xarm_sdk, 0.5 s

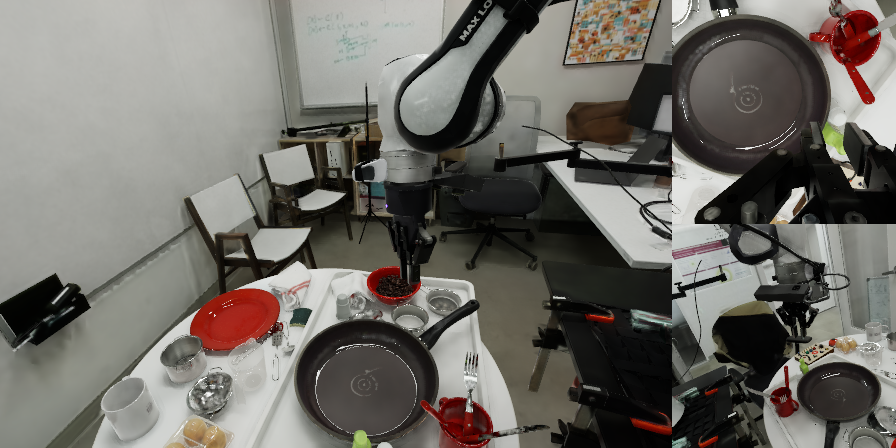R 461 -36 325, -6 18 -98, -56 81 18, 23. Camera 415 448 669, 30 -84 -44, -95 -30 -8
arm.set_servo_cartesian([461.4, -35.6, 324.8, 169.4, 3.0, -145.6])
arm.set_gripper_position(220)

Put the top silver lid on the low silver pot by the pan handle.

arm.set_servo_cartesian([493.4, -92.6, 285.3, 170.5, 4.7, -135.2])
arm.set_gripper_position(224)
